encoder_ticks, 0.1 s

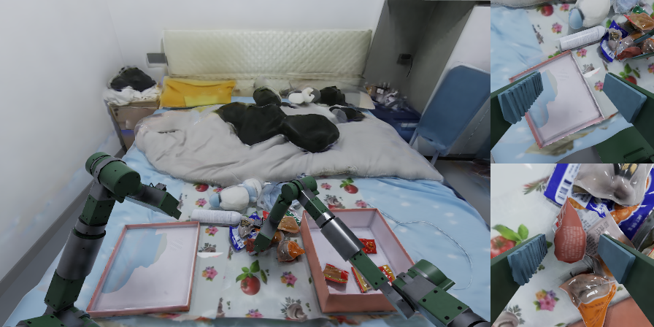R joints 145 -91 -127 -54 37 89 -31, 647 -69 59, 12 23 -97, 89 -46 0, 64. L joints -120 -94 119 -116 -9 118 -12, 623 229 253, 39 -17 -90, -40 -91 0, 77. Torso joints 505. Base. Camera 136 -3 786, 80 -1 -59, -2 -100 0
3703,1008,608,1436,2475,3063,1692,64,687,980,3404,733,1943,3386,1908,77,505,0,0,2048

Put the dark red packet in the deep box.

3701,1007,608,1441,2474,3057,1689,62,687,980,3404,733,1943,3386,1908,76,505,0,0,2048
